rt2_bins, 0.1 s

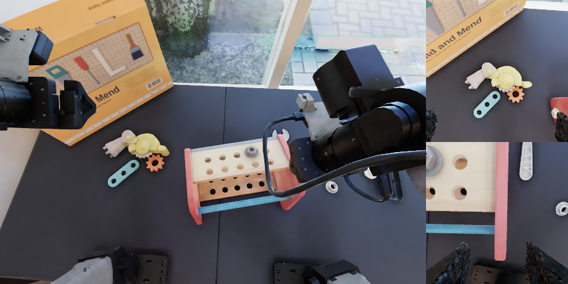R 224 -155 216, 11 5 -99, 21 -98 -3, 46. L 278 276 314, 48 -1 -87, 0 -100 1, 94. Camera 97 5 614, 39 5 -92, 5 -100 -3

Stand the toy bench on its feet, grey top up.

0 128 128 128 128 128 128 132 128 128 128 128 128 128 0
